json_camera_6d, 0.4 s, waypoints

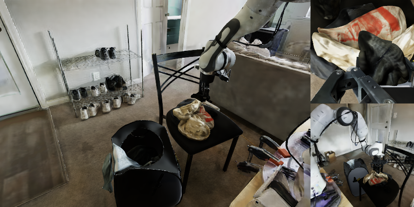R 303 -37 1045, -1 84 54, -16 54 -83, 63. Camera 470, 1 -83 -55
{"arm": {"position": [0.303, -0.037, 1.045], "rotation": [0.987, 0.098, -0.124, -0.157, 0.536, -0.829], "gripper": 0.063}}

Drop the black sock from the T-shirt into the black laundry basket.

{"arm": {"position": [0.165, 0.013, 0.966], "rotation": [0.987, 0.091, -0.131, -0.160, 0.544, -0.824], "gripper": 0.023}}
